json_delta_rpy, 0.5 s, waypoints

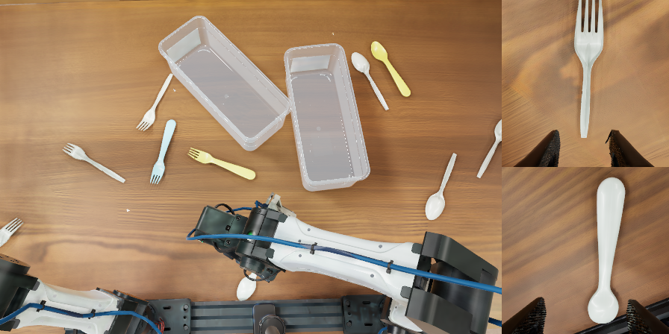R 111 23 73, 1 4 -100, -53 -85 -4, 50. L 130 571 94, -1 -1 -100, -49 -87 1, 32. Camera 21 29 903, 31 0 -95, -2 -100 0

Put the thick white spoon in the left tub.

{"right": {"position": {"x": -4.7, "y": -13.2, "z": -68.5}, "rotation": {"roll": -2.9, "pitch": 1.3, "yaw": -0.2}, "grip": 0.55}, "left": {"position": {"x": -0.2, "y": 0.0, "z": -0.2}, "rotation": {"roll": 0.0, "pitch": 0.0, "yaw": 0.1}}}
